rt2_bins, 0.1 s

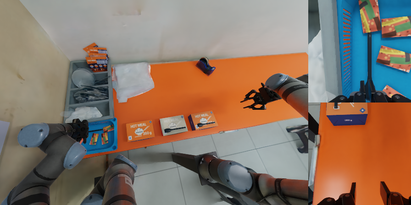R 340 -626 144, 0 34 -94, 100 0 0, 41. L 347 428 84, 19 0 -98, -98 1 -19, 10. Camera 190 88 777, 37 -15 -92, -18 -98 9

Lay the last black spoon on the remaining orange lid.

0 128 128 128 128 128 128 137 128 128 123 128 129 128 197
